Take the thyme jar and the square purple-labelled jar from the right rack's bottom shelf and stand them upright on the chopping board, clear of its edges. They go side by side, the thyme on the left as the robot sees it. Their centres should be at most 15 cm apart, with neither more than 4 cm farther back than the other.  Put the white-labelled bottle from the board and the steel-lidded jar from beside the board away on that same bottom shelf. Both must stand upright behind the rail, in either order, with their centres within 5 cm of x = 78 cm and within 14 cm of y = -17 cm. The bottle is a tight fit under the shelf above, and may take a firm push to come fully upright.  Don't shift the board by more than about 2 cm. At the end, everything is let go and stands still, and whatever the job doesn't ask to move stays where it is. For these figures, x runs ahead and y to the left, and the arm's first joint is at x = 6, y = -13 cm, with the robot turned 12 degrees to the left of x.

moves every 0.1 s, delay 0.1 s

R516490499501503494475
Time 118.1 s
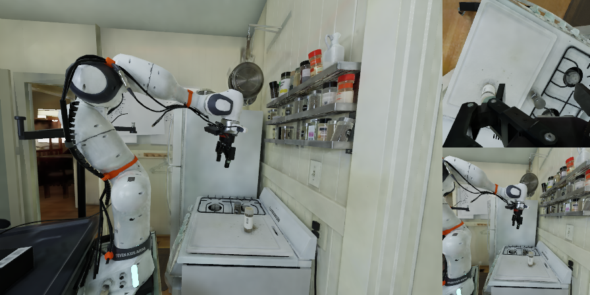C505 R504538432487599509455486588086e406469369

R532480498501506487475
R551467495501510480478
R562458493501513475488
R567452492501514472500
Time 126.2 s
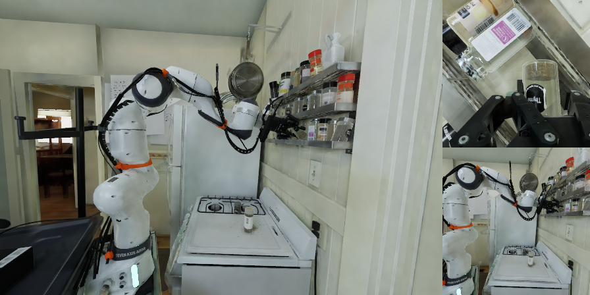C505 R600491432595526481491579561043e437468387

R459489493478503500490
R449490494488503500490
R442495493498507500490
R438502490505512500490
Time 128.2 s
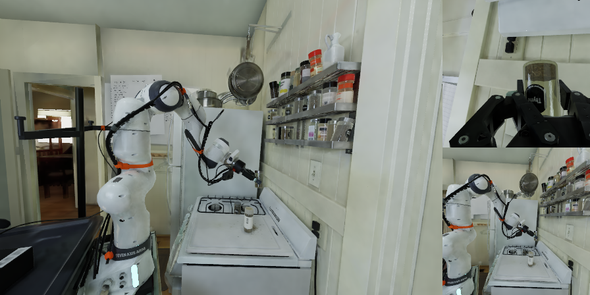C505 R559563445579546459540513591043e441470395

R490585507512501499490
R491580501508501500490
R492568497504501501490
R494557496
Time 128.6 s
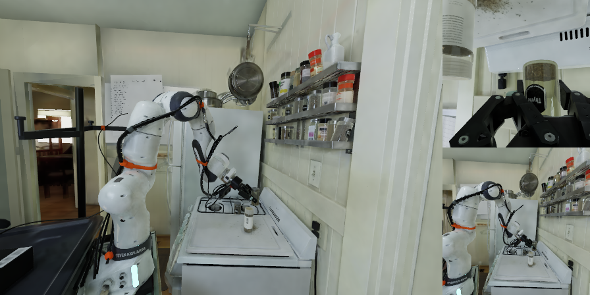C505 R556588448579549464541501591043e456475398

R495547497
R497540499
R498530500
R499524501
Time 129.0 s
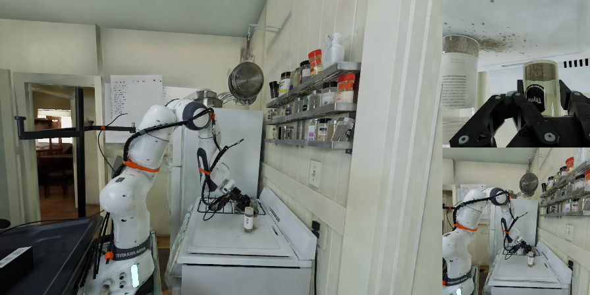C505 R555603447579549464542500591043e466480400

R499518500
R498515500
R498510500
R497506500
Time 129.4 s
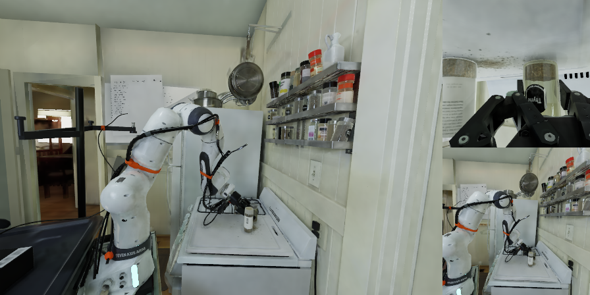C505 R556609447579549463542500591043e470484402

R496504499
R496504499
R496504498
R496504498
R496504498
R496504498
R496504498501499501514
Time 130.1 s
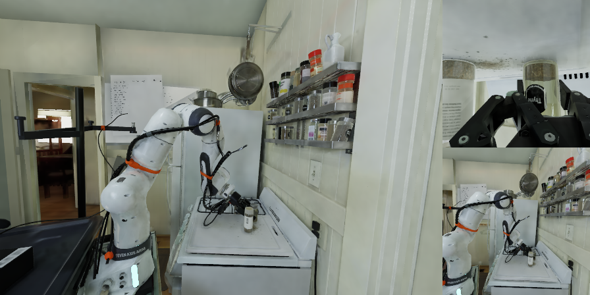C505 R556609447579549463542500591043e471484402

R496504498501499501514
R496504498501500501514
R497502499500500501509
hold
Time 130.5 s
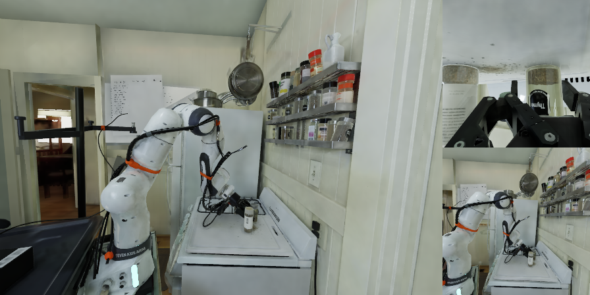C505 R555611446579550464542500591057e471484402

R501497502
R501496502
R502496501
R502496501
R501496501
R501497501
R488488507
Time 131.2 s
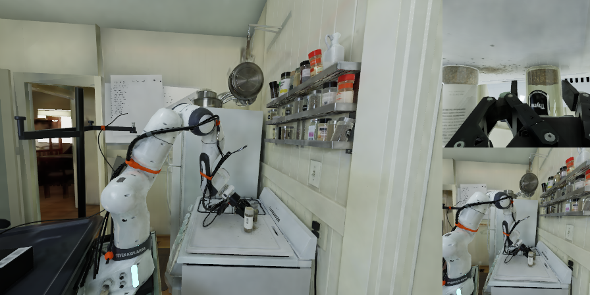C505 R555610447579550464542500591057e471484402

R476480513
R461472510500500501514
R451466503500500502514
R446467477500501503512
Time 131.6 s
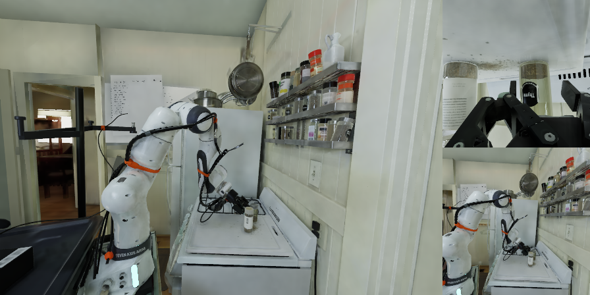C505 R549606451578551464543498590064e466481402

R445470454500502505500
R450474441500502505500
R455476438499502505500
R469481453
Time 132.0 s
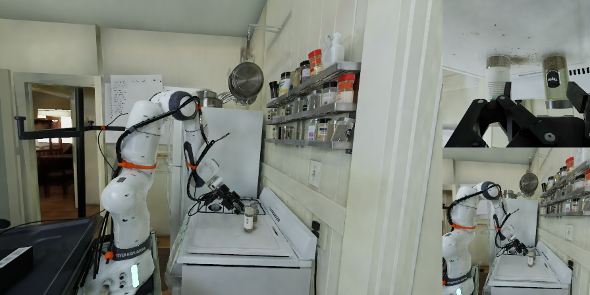C505 R535600443574557464545498589072e450473399

R481486469
R490492482
R495498489
R498500494
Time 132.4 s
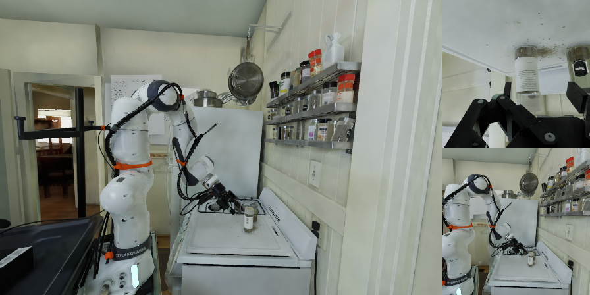C505 R529596434573557463546498589072e436468395

R499501498
hold
R501501502
R501500502
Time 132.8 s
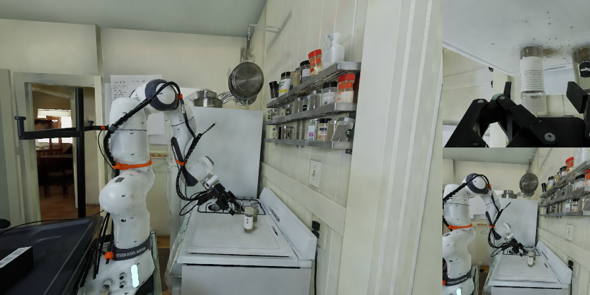C505 R528596433573557463545500589072e434468395

R501500502
hold
R511508496
R522516490
R532524485
R538531483
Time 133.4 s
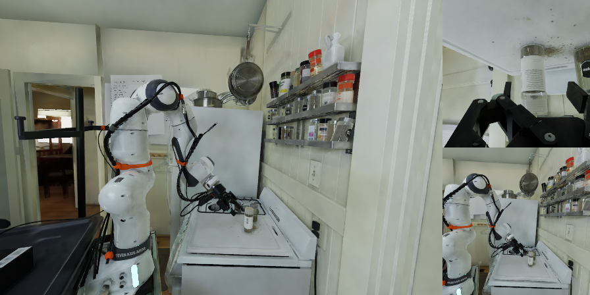C505 R531596431573557462545501589072e436469394

R534531486502501500488
R528529491503501500488
R522524496503501499490
R519519498
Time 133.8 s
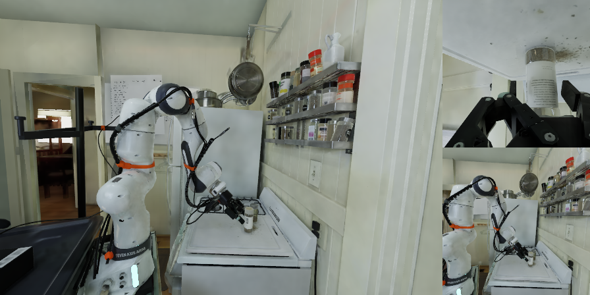C505 R539603426572558462545502589060e447471394

R514513500
R510509500
R508506501
R506504501
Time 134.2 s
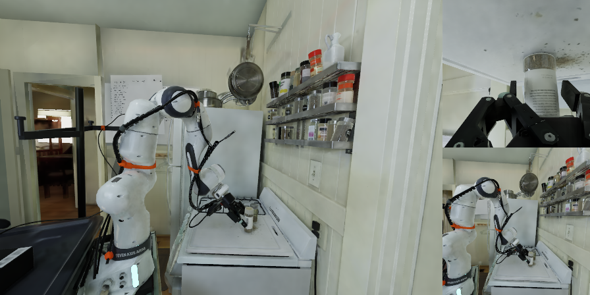C505 R542606426572559463545501589059e452472394

R506503500500500497460
R506504500500500497460
R504504500500500498460
R503504501500500499460
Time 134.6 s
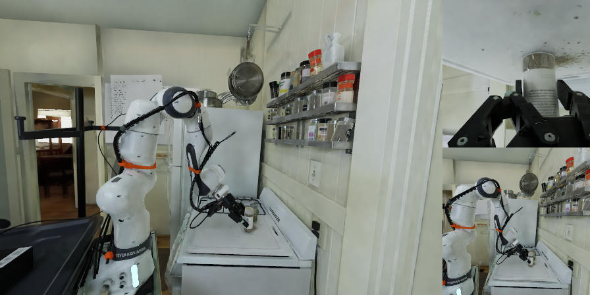C505 R543606425573558463545500589043e453472394

R501502502500500500461
R499502501500500500464
R498502501500500500464
R498503501501500501464
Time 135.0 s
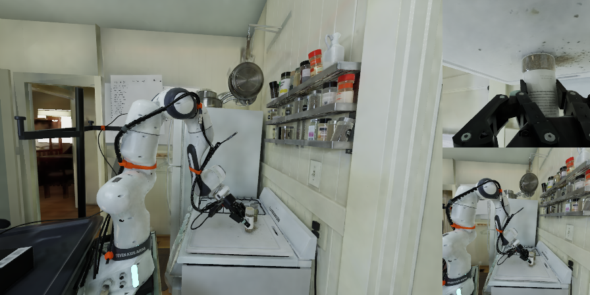C505 R544606426574557463545500589036e454473394

R498503501
R498502501
R498502501
R498502501
R498488501
R498473501
R498457500
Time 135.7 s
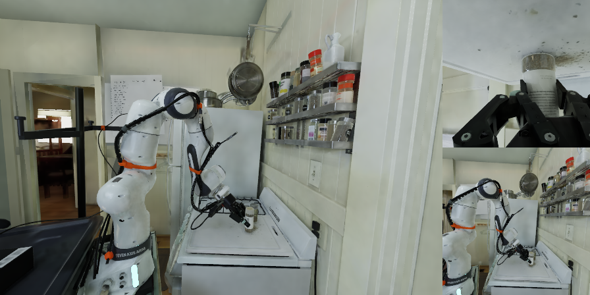C505 R544606426573557463545499589036e453473394

R500441498
R502421495497499498490
R501408492495498497490
R502398490492496497490
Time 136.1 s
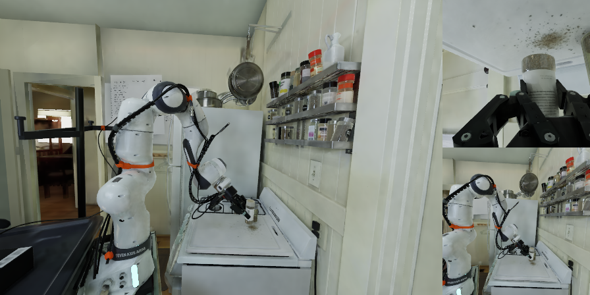C505 R545595428571560464546499589036e442470393

R501395489490493497490
R503395490486490498490
R505398490483488498490
R510401492479485499490
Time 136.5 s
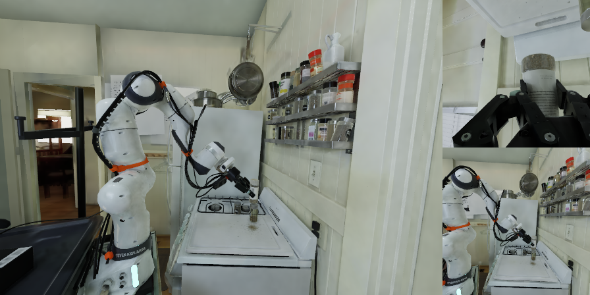C505 R548567429575556464540505592036e422467389

R514404494476483500490
R519406495473481501490
R521408497471480501490
R523409498470479501490
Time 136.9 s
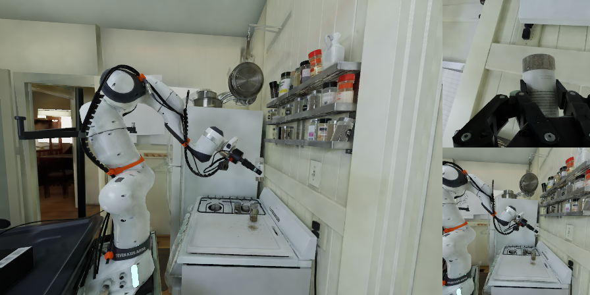C505 R554540429582547467523525594036e410468385

R524410499470479501490
R526410499469479500490
R528410500468479499490
R531418500467481497490
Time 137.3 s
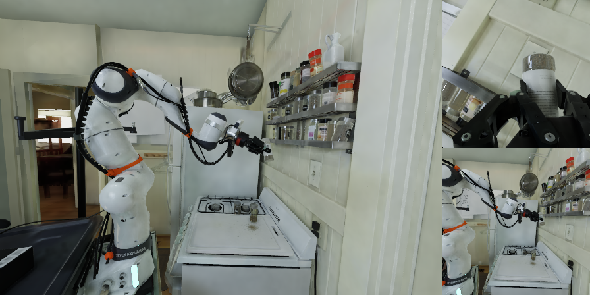C505 R562515430588539474503551586036e408468383

R533427501467484495490
R536439502468487494490
R540448503469490493490
R531464502478494495490
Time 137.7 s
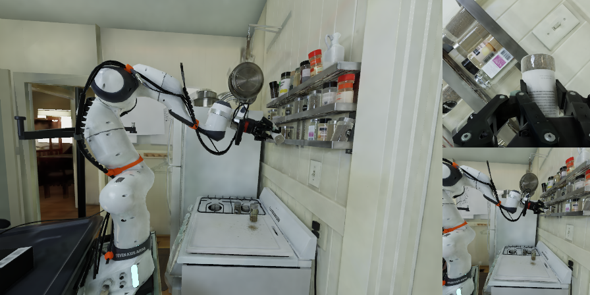C505 R571495430594527479494574567036e411468382

R521477501486497497490
R511486500492498499490
R504488500495499499490
R500488498496499499490
